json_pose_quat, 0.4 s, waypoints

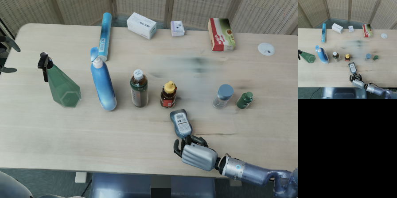R 269 -102 58, 49 8 -87, -17 99 -1, 71, tips -46 79 124, -60 139 133, -60 81 85, -71 68 75, -75 71 47. L 430 472 258, 17 -68 -71, 99 10 14, 60, tips -10 83 128, 3 135 140, 8 93 80, 28 73 79, 50 83 86. Camera 13 23 848, 46 3 -89, 7 -100 0
{"right": {"position": [0.269, -0.102, 0.058], "rotation": [0.257, -0.082, 0.963, 0.018], "gripper": 0.071, "thumb": [-0.046, 0.079, 0.124], "index": [-0.060, 0.139, 0.133], "middle": [-0.060, 0.081, 0.085], "ring": [-0.071, 0.068, 0.075], "little": [-0.075, 0.071, 0.047]}, "left": {"position": [0.430, 0.472, 0.258], "rotation": [0.320, 0.638, 0.671, -0.202], "gripper": 0.060, "thumb": [-0.010, 0.083, 0.128], "index": [0.003, 0.135, 0.140], "middle": [0.008, 0.093, 0.080], "ring": [0.028, 0.073, 0.079], "little": [0.050, 0.083, 0.086]}}

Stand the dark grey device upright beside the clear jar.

{"right": {"position": [0.281, -0.099, 0.020], "rotation": [0.257, -0.081, 0.963, 0.019], "gripper": 0.067}, "left": {"rotation": [0.321, 0.637, 0.671, -0.203], "gripper": 0.064, "thumb": [-0.010, 0.083, 0.127]}}
